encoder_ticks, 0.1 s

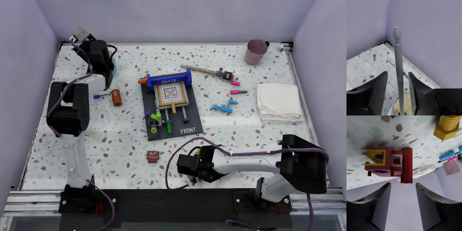R joints 74 86 45 -61 33 -38, 150 -186 67, 48 -32 -82, 83 48 30, 47. L joints -6 122 79 38 -45 -20, 587 360 161, 77 64 -7, 63 -73 27, 37. Camera -168 10 949, 48 0 -88, -1 -100 0
2887,3025,2560,1357,2428,1618,47,1977,3439,2945,2479,1533,1824,37

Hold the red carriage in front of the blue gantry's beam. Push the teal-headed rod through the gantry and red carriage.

2870,3017,2548,1389,2438,1601,47,1982,3451,2957,2477,1550,1818,36
